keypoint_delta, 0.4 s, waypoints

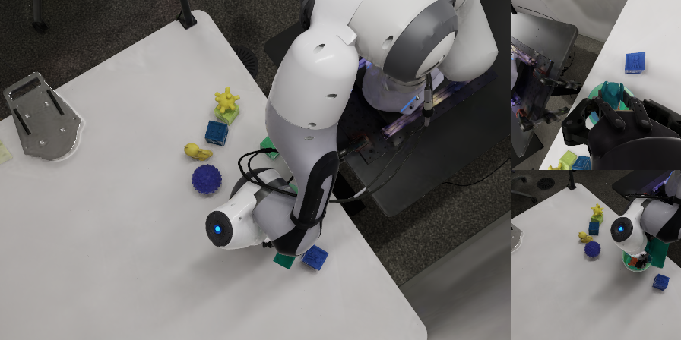R 99 1079 92, 49 86 13, -42 36 -83, 50. Camera 1212, 0 98 20, 100 0 0

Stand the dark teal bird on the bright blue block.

R591460452362548488409510547
